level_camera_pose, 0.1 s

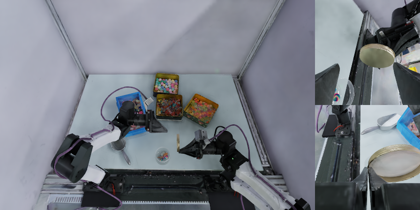R 106 768 271, -99 9 4, 5 5 100, 1. L 26 750 378, 99 13 3, 12 -82 -56, 84. Camera 951, 0 83 56, 100 0 0
R526692318401509504505505600001 L506687345599513503512418444084

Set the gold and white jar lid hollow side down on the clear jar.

R522689320400503506506500600000 L509684344600505498504415447084
